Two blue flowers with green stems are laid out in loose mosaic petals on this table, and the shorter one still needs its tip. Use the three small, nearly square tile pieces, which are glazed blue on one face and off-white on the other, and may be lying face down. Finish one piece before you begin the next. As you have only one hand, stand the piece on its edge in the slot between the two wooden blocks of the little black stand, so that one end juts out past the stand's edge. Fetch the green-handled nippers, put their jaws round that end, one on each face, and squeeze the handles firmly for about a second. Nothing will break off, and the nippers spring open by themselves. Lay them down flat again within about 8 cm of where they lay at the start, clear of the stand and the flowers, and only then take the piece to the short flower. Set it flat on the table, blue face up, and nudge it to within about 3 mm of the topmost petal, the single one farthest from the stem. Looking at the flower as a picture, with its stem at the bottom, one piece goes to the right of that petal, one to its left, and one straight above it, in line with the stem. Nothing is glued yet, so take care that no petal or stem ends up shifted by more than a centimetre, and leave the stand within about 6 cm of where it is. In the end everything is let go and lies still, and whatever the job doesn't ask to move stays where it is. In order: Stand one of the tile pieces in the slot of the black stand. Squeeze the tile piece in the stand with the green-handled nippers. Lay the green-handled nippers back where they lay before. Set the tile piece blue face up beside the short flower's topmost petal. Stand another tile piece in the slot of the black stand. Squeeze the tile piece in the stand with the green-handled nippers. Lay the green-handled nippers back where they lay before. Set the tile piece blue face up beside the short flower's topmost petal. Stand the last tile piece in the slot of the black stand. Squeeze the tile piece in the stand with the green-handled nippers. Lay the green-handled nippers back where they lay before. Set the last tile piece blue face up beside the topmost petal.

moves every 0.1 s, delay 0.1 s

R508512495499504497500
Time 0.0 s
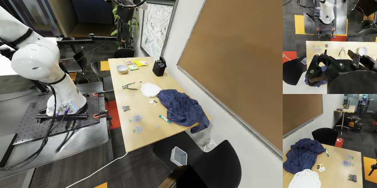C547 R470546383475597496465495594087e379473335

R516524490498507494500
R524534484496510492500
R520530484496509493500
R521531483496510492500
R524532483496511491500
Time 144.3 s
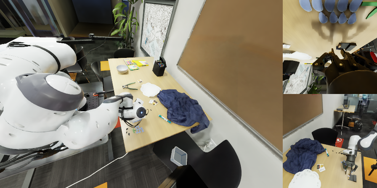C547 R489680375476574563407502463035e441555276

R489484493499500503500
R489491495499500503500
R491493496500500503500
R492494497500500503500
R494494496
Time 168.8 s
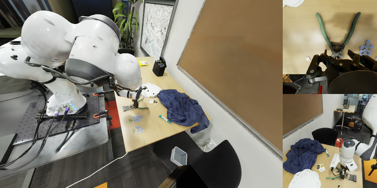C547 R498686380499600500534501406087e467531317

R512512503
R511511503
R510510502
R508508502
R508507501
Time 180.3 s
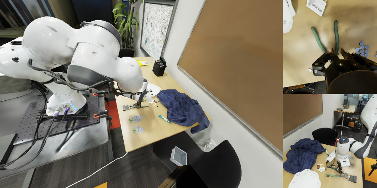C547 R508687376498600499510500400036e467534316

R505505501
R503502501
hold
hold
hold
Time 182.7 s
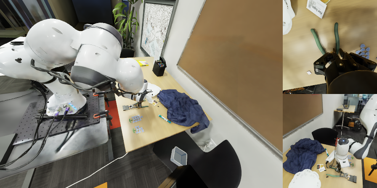C547 R510689377500600500510500401015e468535317

R499499500499500500485
R499499500499500500485
R500499499499500500485
hold
hold
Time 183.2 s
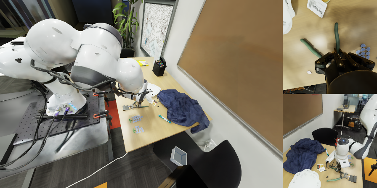C547 R509689377500600500511500401015e468535317

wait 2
R504496500
R507492501
R509487502
R511482503
R509478503
R507475502
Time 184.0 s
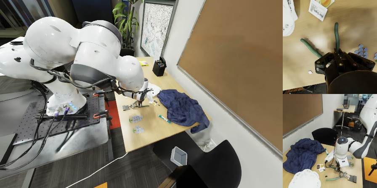C547 R512685378501600499510498400015e467533317

R499475510501500501490
R492475518501501502490
R484481529501502502490
R479487537501504502490
R478493539500505501490
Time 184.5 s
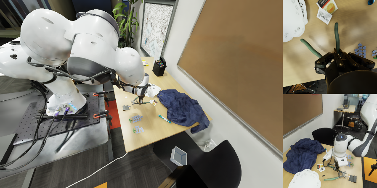C547 R510678385500600500508500400015e467529320

R478496541500505501490
R479498541499505500490
R480498542499505499490
R487498531499504499490
R488499532500504499490
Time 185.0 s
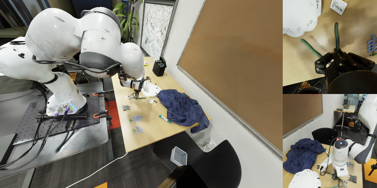C547 R500678401498600499502499400015e468528328

R488499533500504499490
R486500538500505499490
R489501532500504499490
R487502536501504499490
R486503539501504499490
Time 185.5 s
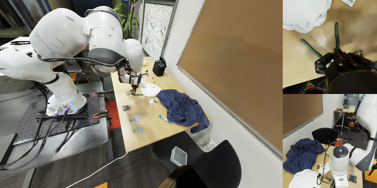C547 R493677412499600498498498400015e469528336

R485504543501505499490
R489505536501504499490
R490506539501504499490
R490507542502504499490
R489507547502505499490
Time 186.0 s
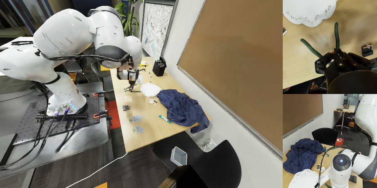C547 R485676423499600498493498400015e470529344

R493507539502504499490
R492509541501504500490
R492511541501505500490
R492511540502505500490
R492516537502505500490
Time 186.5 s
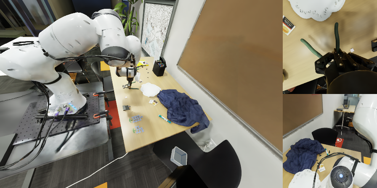C547 R479677436500600498489498401015e470532352

R494519532502504500490
R498519526501504500490
R503521519501503500490
R506521513
R508521509
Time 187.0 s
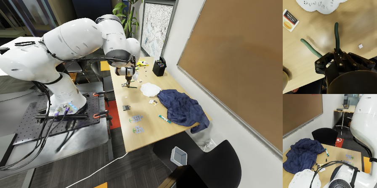C547 R475681442499600498486498401015e470536358

R508521507
R507520507
R506517509
R505516509
R505516510
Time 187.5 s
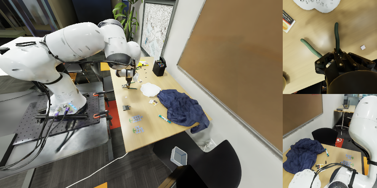C547 R476684442499600497485497401015e471540359

R506514509
R506512509
R506510509
R506509509
R505509509
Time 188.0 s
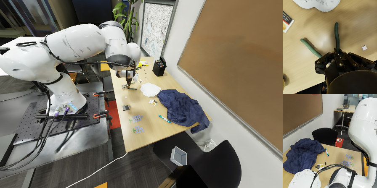C547 R476686443499600497485497401015e471542359

R504508508
R502506506
R501503504
R501501502
hold
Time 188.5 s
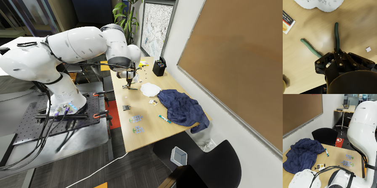C547 R477688444499600499485499401015e471543360

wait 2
R499499499
R499499499
R499499499
R499499499
R499499499
R499499499
R499499499
R499499499
R499499499
R499499499
R499499499
R499499499
R499499499
R499499499500500500521
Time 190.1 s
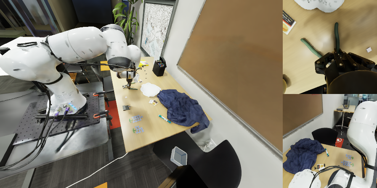C547 R477688445500600499484499401015e471544360

R499499499500500500521
R499499499500500500521
R500499498500500500513
R500499497
R501499498
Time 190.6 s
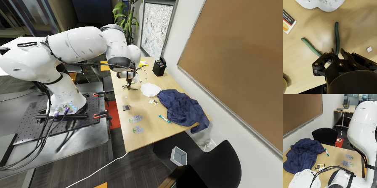C547 R477688445499600500485499401036e471543360

R501500498
R501500498
hold
hold
hold
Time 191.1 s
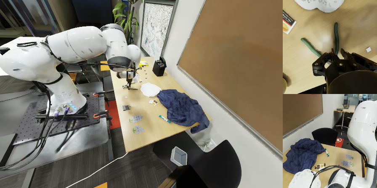C547 R477688444499600499485499401036e471543360

hold
R499493501
R499485501
R500477499500501500500
R500472497500502501500
R501475481501509503500
R501479466503515506500
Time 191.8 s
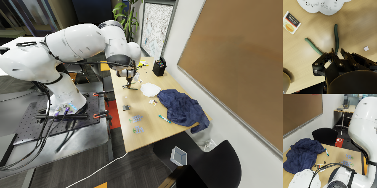C547 R478682444500600501483501401036e471539356

R500487467503514506500
R499491462504516508512
R498494461505518508512
R497495467505516508509
R499496464505517508500
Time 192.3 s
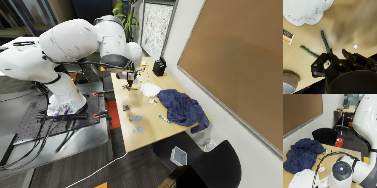C547 R480679430494600507464504407048e471535343

R500497460505519508500
R501497466504517507500
R502497463505518507500
R502496461506519507500
R502496467505517507500
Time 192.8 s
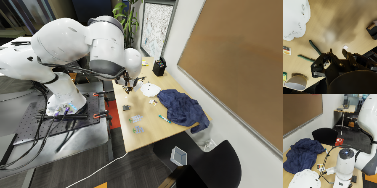C547 R481679416488598516444506417048e470534327

R502496463505518507500
R503496462505519508500
R503497467505516506500
R504497464505517507500
R504497462506518507500
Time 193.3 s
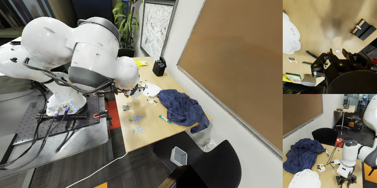C547 R482678401485596525426506433048e465533312

R504497468505516506500
R504498464506516506500
R504498463506516506500
R504498468506514506500
R505499470506513505500
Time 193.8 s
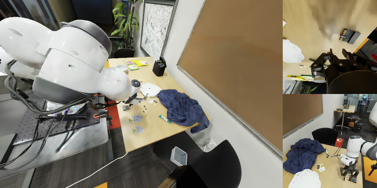C547 R483677386484593534412502452048e459533299

R504501476506511504500
R504502481506510504500
R503503486506508503500
R503503491506506503500
R503504496505504502500
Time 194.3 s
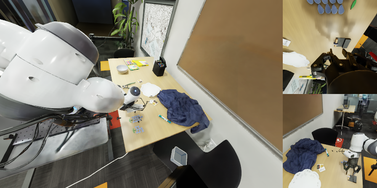C547 R484677376485591539406500465048e452534290

R503506500505502501500
R504508502504501501500
R504511503504500501500
R505512502504500501500
R506513501503500500500
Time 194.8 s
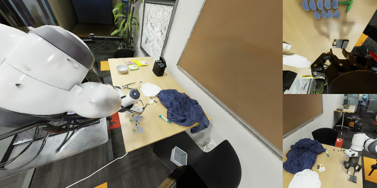C547 R483678374485590541405498468048e450535287

R507512501503500500500
R507510503503500500500
R508509504503499499500
R508508504503499499500
R508508504503499499500
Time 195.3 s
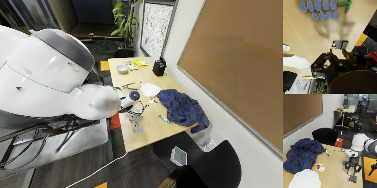C547 R483679374485590541405498469048e450536287

R508508504503499499500
R507507504
R505505503
R502503502
hold
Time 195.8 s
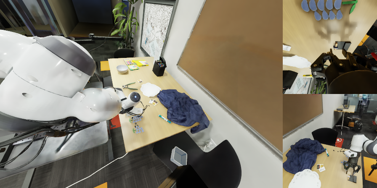C547 R485681375485589543405500468048e450539286

hold
R500498499
R500498499
R500498499
R500498499
R500498499
R500498499
R500498499
R499498499
R499498499
R499498499
R499498499
R499498499
R499498500
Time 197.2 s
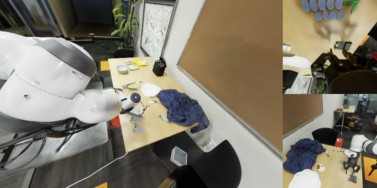C547 R486681375485589543405500468048e450540286

R498499501
R498499501
R498499501
hold
hold
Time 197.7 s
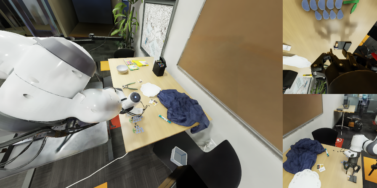C547 R485681375485589543405500468048e450539286

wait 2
R500505500
R500509499
R500512499
R500515500
R501514501
R503515502
R504517503
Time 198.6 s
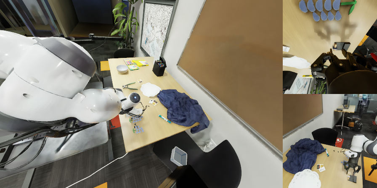C547 R484682374484589543405499468048e450539286

R505519503
R505520504
R504518505
R504516505
R504514504
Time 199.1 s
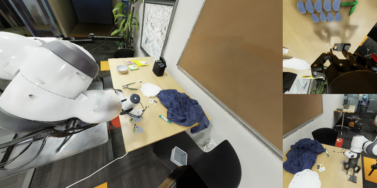C547 R484684374484589543405498468048e451541287

R505513503
R505512503
R504511503
R502508503
R501505502
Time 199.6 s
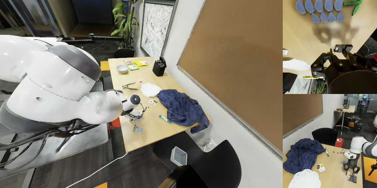C547 R485687375485589543405499468048e452543287

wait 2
R500498498
R500497498
R499497499
R499497499
R499497499
R499497499
R499497499
R499497499
R499497499
R499497499
R499498499
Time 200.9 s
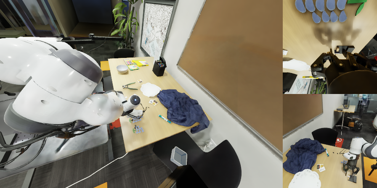C547 R485688375485589543405500468048e452545287

R498498500
R498498500
hold
hold
hold
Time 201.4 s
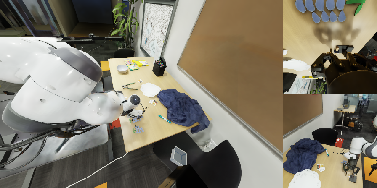C547 R485687375485589543405500467048e452544287

hold
hold
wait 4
R500501501500501501460
R500501501500500501460
R500501501500500500460
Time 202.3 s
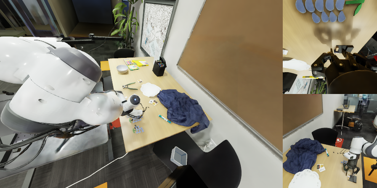C547 R485687375485589543405500468035e452544287

R500501500500500500464
R500501500500500500473
R500501500500500500479
R500501500500500500479
R500501500500500500479
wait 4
R499498500
R499494500
R499489500
R499484500
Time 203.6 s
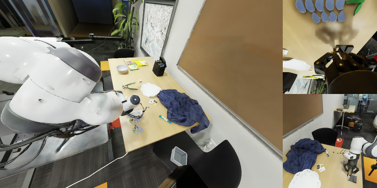C547 R485686375485589544405500468021e452543287

R499479499
R500475498
R499479496
R498485496
R497491496
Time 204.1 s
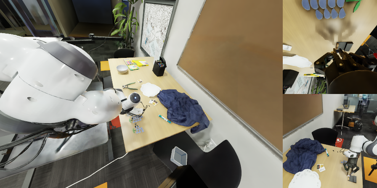C547 R486681376486589544405501469021e451541286

R496494497
R497495497
R498496497
R499496497
R499496497
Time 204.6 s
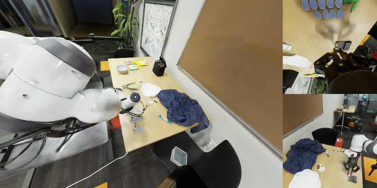C547 R485680375485589544405500468021e450539286

R499498498
R500499499
hold
hold
hold
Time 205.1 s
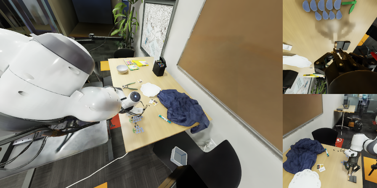C547 R485679374485589543405500468021e450536287

R502495498495506503490
R504490494490511506490
R509490488485515508490
R513491482482517508490
R516493478480518508490
R517496475479518508490
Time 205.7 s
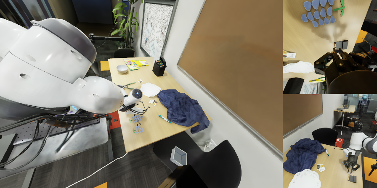C547 R487676371483593534402487487021e452530292

R518499472479518509490
R520502472479519508490
R522503472479519508490
R522504473480519508490
R523504474480519508490
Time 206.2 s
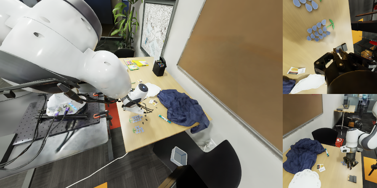C547 R491675362477596516404475515021e456522302

R523505474480519508490
R523505474480519508490
R523505474480519508490
R524505475480519508490
R524505475480519507490
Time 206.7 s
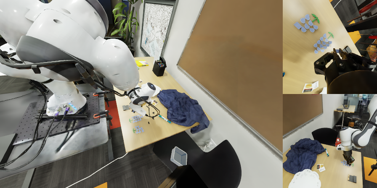C547 R497675353467594500415470543021e460520310

R524506475480519508490
R523507476480519508490
R523509477480520508490
R523511478481520508490
R523514478481520509490
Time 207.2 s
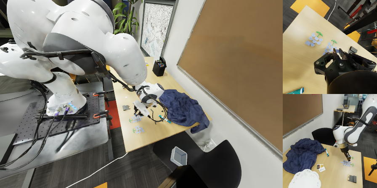C547 R503672344456589487431476568021e464522318

R523515478481520509490
R523517478481520509490
R523518479481520509490
R523520479481520509490
R522522480481519509490
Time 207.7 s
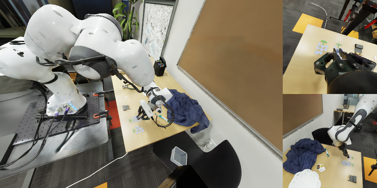C547 R508672336442579481453486587021e468531323

R518522485485514506490
R515525490488511505490
R512526493490509504490
R510525493491508503490
R509523494493506502490
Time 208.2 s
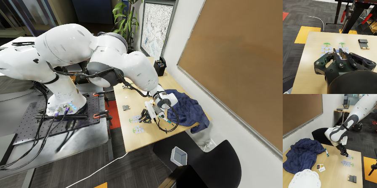C547 R512676333434572480466495594021e472543328

R507522495494504501490
R506521496496502501490
R505521496496501501490
R504521497496501500490
R504519497496500500490
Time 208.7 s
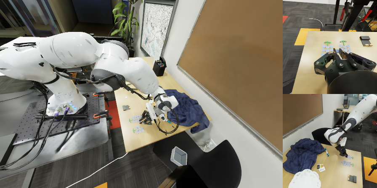C547 R513679332433571480469497595021e472548329

R503516496497500500490
R504513496497500500490
R504512495497500500490
R503511495497500500490
R503511495497500500490
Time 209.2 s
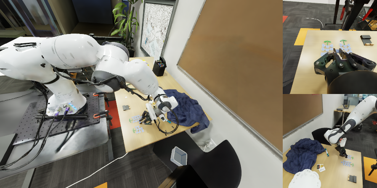C547 R513681332433571480469497595021e473550330

R502511497
R502508498
R502504499
hold
R501498499
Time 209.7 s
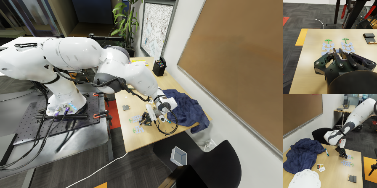C547 R513684332433571478469499595021e473553331

R500497499
R499498500
R498498500
R498498500
R498498500
R498498500
R498498500
R498498500
R498498500
R498498500
R498498500
R499498500
hold
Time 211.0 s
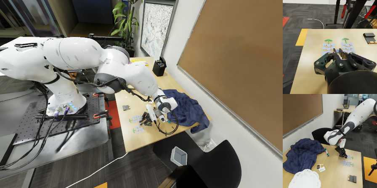C547 R513683331433571478469499595021e473553331

hold
hold
hold
hold
hold
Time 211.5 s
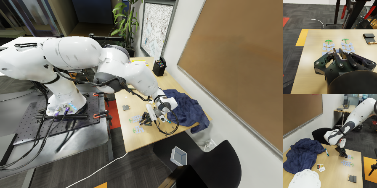C547 R513683331432570478469499595021e473553331

hold
R500504501
R500506501
R500508501
R501510501
R501512501
R502514500
R502514500
R503513500
R504512500
R505511500
R506510500
